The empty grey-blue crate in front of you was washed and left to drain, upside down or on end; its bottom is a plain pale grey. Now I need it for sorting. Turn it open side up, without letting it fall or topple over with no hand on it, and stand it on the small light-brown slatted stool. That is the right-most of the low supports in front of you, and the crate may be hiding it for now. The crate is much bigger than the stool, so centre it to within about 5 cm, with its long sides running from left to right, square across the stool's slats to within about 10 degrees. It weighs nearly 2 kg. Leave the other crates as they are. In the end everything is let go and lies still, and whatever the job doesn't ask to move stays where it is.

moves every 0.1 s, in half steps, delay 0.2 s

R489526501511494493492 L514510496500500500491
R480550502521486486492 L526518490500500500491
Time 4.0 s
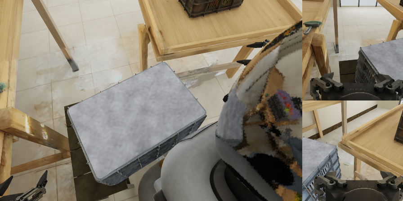C564 R594644377435559547559500581103e664615254 L403648259488559580599499516104e482613141

R467572496528480481482e501488493 L540528486500500500481e546462488
R464582497532478480486e501488496 L548534485500500500486e551450487
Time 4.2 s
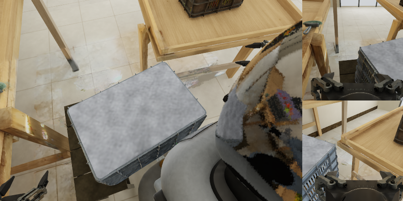C564 R593650378435559549554490583097e663614253 L406650258487559580599499516097e485612141

R458598489533472478479 L558544480497500497479
R456602490537470476486 L562546481498500499485
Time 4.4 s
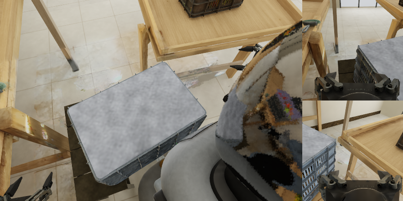C564 R590655378436557551549478585089e663614253 L409652257487559580599499516089e489610140

R458604489540468479480 L566546482500500500479
R459604487541468481486 L569548481498500499485e573476505
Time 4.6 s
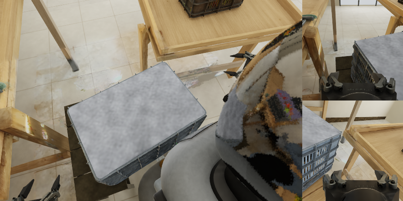C564 R586666378436556553536462585076e664614253 L414656254487559579599499517078e496607139

R466606488539468483480 L568548483498500499479e569474507
R464602487539466483486 L569550481498500499485
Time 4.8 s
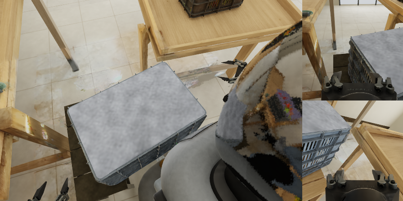C564 R582676377434553554522445581065e664616255 L421661252487560579599499517066e504606140

R470600486541464484480 L568552483498498499479
R471596485538464487486 L568552486498498499485
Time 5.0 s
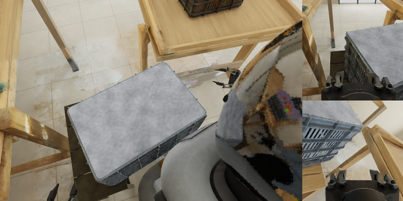C564 R578687375431549553508432573053e663620257 L428666250487560579599500517054e511603141

R477596484537464489479 L564548487498498499479
R478592482538462492486 L558546488498498499485e534452509
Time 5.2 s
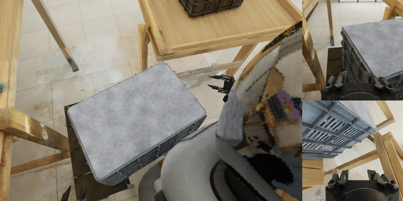C564 R574696374426545550493421561041e661625260 L435672248486561578598500517042e518602142

R484588482535458492480e494534575 L556544491498498499479e516444503
R487586482532456492486e503516598 L558546488497498497485
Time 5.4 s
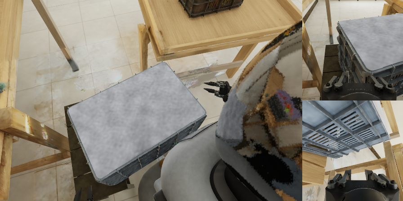C564 R571705371421541545482413546029e659632264 L441677247486561578598500518030e524599144

R494582479529452493479 L550540492498498499479
R492576478527452496486 L542538495500498500485e493466497
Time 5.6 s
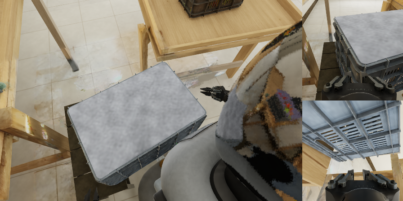C564 R568714369415537537473408530018e658636271 L446682246486562577598500518018e526594144

R497568485522452498495e484510626 L535534498500498500493e473460491
R497562485518450497500e477502633 L538536495
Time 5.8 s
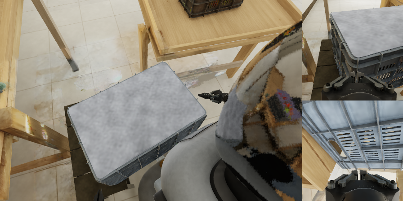C564 R566721365410535524467407514003e657638281 L451686245485562577598500519004e528592145

R501556486516452493500 L530530498
R494548488515458497500 L523528500e478488492
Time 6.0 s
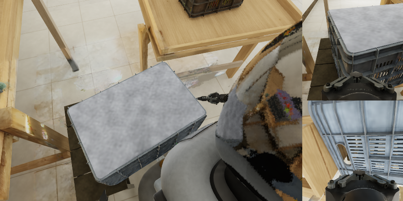C564 R565728362406534510466406500000e655640293 L455689245485562577598500519000e526588144

R488540490513464497500 L516522503e466482488
R482536491510468498500e455516569 L520522498
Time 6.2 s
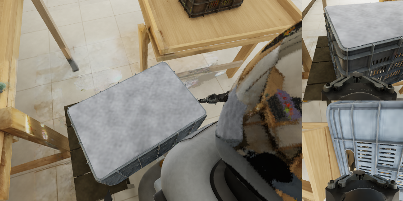C564 R564733360407535495466407488000e651642303 L457692245484562577598500520000e525588144

R469530491508476499500e462512554 L514516498
R465530490505484497500 L509512502e479494494
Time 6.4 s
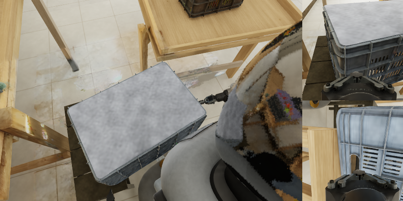C564 R562738358409536482468408478000e645645312 L460695245485563577598500519000e522587143

R475516490501492498500 L503506503e479492494
R491504498 L504504498
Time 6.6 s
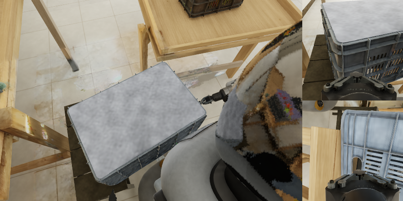C564 R560740357410538478468409475000e642646315 L460696245485562577598500520000e521587143

hold
hold
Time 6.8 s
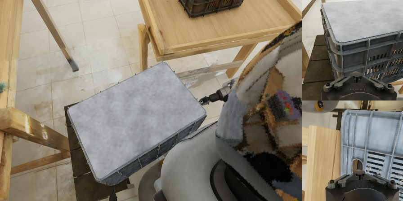C564 R557741356411538476469409474000e641647316 L461696245485562577598500520000e519586142

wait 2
R475510496 L497508516
R450518488 L495518529
R429520479 L493520541
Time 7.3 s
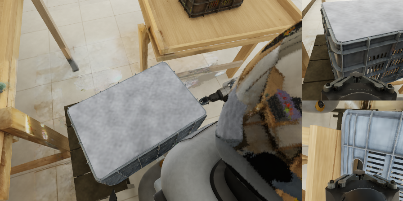C564 R557742356411538476468409474000e640647316 L461697245485563576598500520000e519587142

R428522481 L492524542e459544490
R445518476e482514503 L493520538e459536490
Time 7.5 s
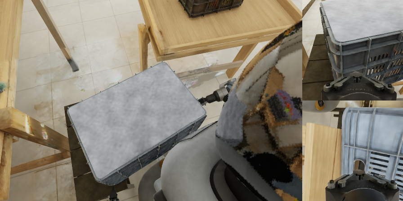C564 R552744355411539476467409474000e638650315 L460699249485563576598500520000e517591141

R463514470e493504502 L496516527
R485508470 L482508522
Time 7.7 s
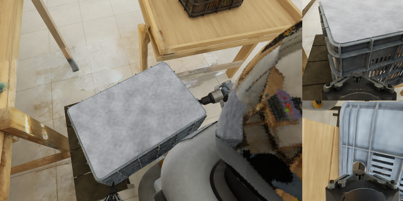C564 R545747353411538476468409474000e636652315 L459701253484563576598500520000e513595140

R492500475499500504500 L470502522
R497500472 L457498527
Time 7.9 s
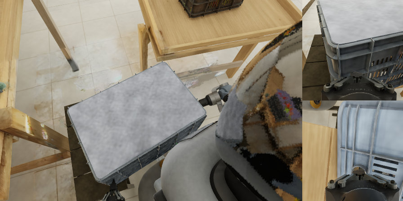C564 R542748350411539476468409474000e636652315 L459703255485563576598500520000e511598140

R497502469495500503500 L450496534504502501500
R495502462495500503500 L435494543506502502500
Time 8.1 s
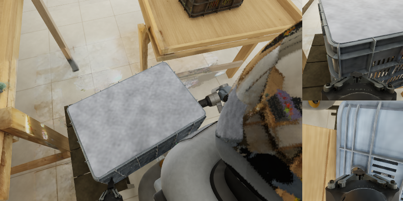C564 R541748349410537477469409473000e636652314 L456704257485563576598499520000e508601140

R492500455495502503500e511494493 L421496547
R487500446493502505500e513494490 L414494556505502504500
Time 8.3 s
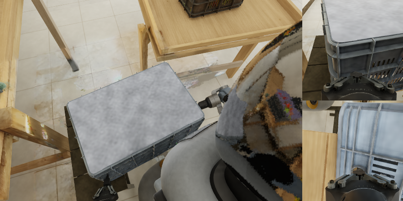C564 R541748347410536476470408475000e637652313 L450704260486562577598499519000e504606140

R488500439493498505500 L411494559507502503500
R483502438493498505500 L413496561506502502500
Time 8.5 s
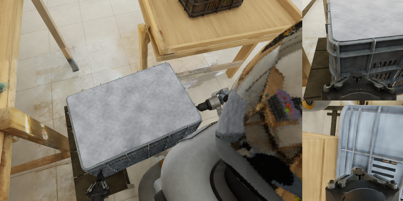C564 R540747342409534477471407477000e638652312 L440704267486561578598499519000e495615141

R481502438493500505500 L418498557506502502500
R478500441493500505500 L428496555506502502500
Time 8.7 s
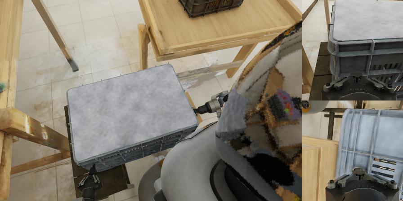C564 R539747339408532477473406478000e639652311 L434703271486560579598499518000e490620143

R480500445493500502500 L438500548
R481498454495500503500 L449498544504502501500
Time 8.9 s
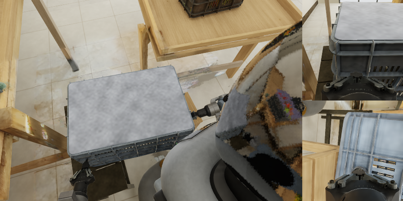C564 R537747332408530476474405480000e639653309 L424703278486558580598499518000e481627146

R482498455496500505500 L457496540
R488500470 L476498524
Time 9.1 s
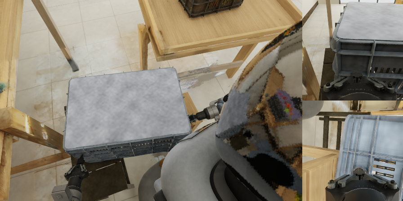C564 R535747330407530476474405481000e639653307 L420703281486557581598499517000e476629148

R495500481 L491496511
R498500490 L502498504
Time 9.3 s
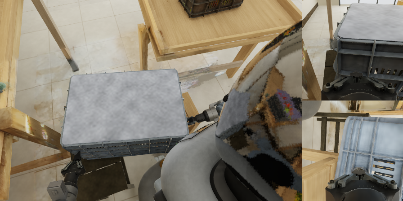C564 R534747327407528476476405482000e640653306 L416703284486557581599499517000e473632150

R499500492 L502498504
R499500492 L502498504
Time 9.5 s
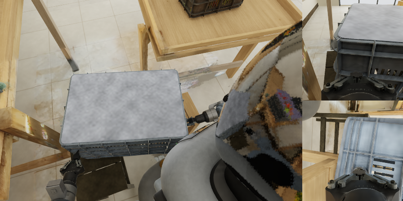C564 R534747326407528476476405482000e640654306 L415703285486556581599500517000e472632151

R499500492 L502498504
R499500492 L502498501
R499500494
R499500494
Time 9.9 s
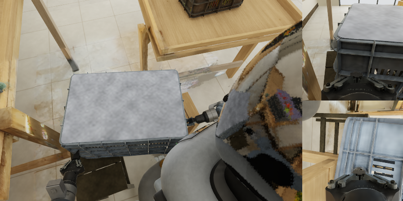C564 R534747326407528476476405482000e640654306 L415703285486556581599499517000e472632151

hold
hold
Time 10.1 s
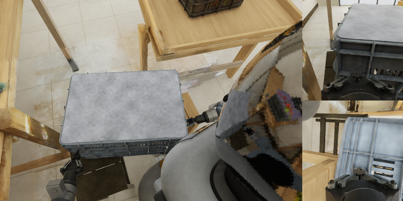C564 R534747325407528476476405483000e640653305 L415703285486556581599499517000e472632151

hold
hold
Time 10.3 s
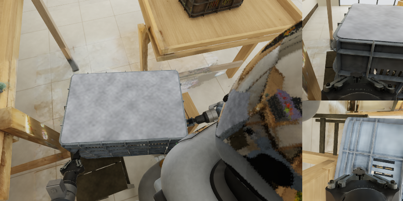C564 R534747325407528476476404483000e640654305 L415703285486556581599499517000e471633151

R490500484497500500500 L483498517
R480500468496500502500 L464498535502500501500
R466500450495500503500 L445498553506500502500
R461500443495502506500 L438504558
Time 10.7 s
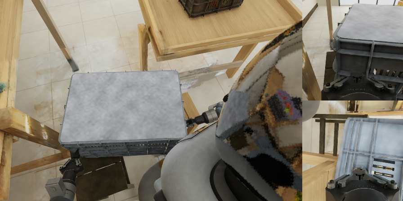C564 R532747323407527476476404483000e640654305 L414703288487556582599499517000e470634152

R452498428494502508500 L432504571504502501500
R449498420492502507500 L428502583506502502500
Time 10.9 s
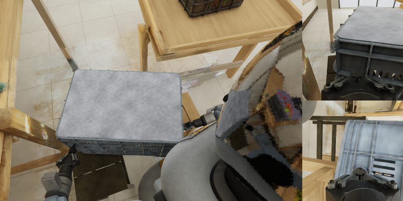C564 R529748318406526476477404485000e639655302 L408703293486554583599500516000e464637156

R441496411492502507500 L428502589507500501500
R435496409492502507500 L436504589506500499500
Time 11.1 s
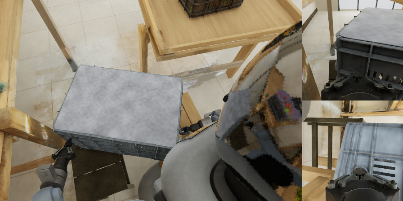C564 R524748310406523476480403487000e638658299 L402703301487553584599500515000e457641163

R431496411491500508500 L447506588504502501500
R429496412491500508500 L457504586506502502500
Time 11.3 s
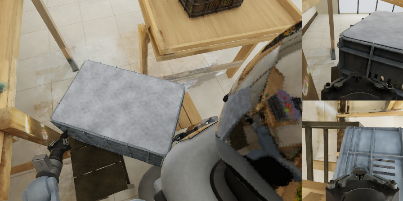C564 R517747301405520476482402490000e636660294 L395702311487550586599500515000e451645171

R440500431493502505500 L471504571
R451500443495502503500 L483506556504500498500
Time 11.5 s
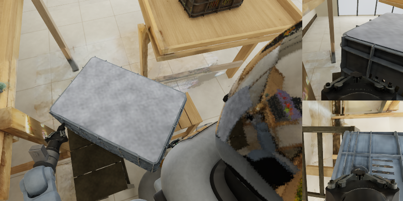C564 R510747292404516476485401493000e633663290 L390702320488548587599500514000e446649179

R475500467 L491504531
R492500481499500502500 L494504513
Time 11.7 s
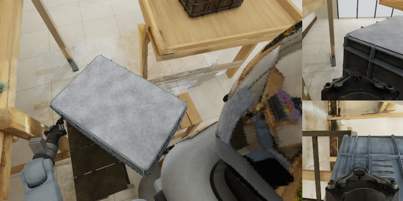C564 R503747284404514476487401496000e629666287 L387702327488547588599500514000e444652185

R535498508 L499500466494496498500
R566496523 L505496427490490497500
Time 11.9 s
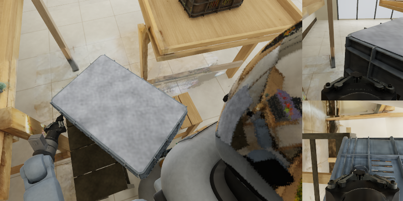C564 R501747281404513476487401497000e628667285 L386702330488546588599500513000e444653186

R579500536499500504523 L515496399481482498500
R570504544499502507523 L533494393478480495500
